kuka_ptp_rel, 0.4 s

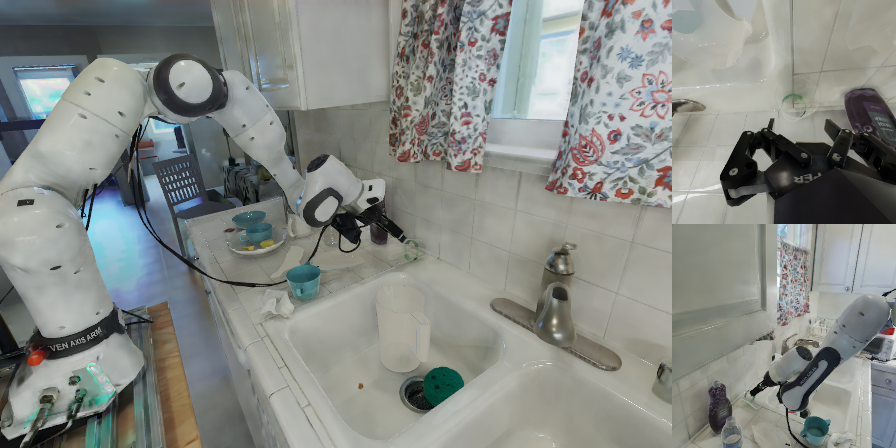R joints 14 43 -11 -109 15 193 2, 770 7 103, 66 -10 -74, 14 99 0, 88. Camera 171 -684 532, 46 80 -39, 85 -52 -8

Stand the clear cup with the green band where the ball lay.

PTP_REL {A1 0.18, A2 -0.04, A3 -0.08, A4 -0.04, A5 0.25, A6 0.03, A7 -0.11}
